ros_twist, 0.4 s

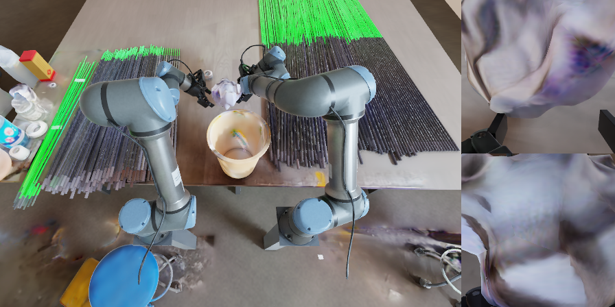R 663 -47 894, -11 63 -77, 99 17 0, 88. L 641 79 894, 11 -63 -77, -98 -18 0, 87. Camera -155 -43 1789, 46 2 -89, 1 -100 -2

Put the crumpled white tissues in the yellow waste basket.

right_twist: {linear: {x: -0.094, y: -0.019, z: 0.176}, angular: {x: 0.00, y: 0.00, z: 0.00}}
right_gripper: {position: 0.088}
left_twist: {linear: {x: -0.093, y: -0.019, z: 0.174}, angular: {x: 0.00, y: 0.00, z: 0.00}}
left_gripper: {position: 0.087}
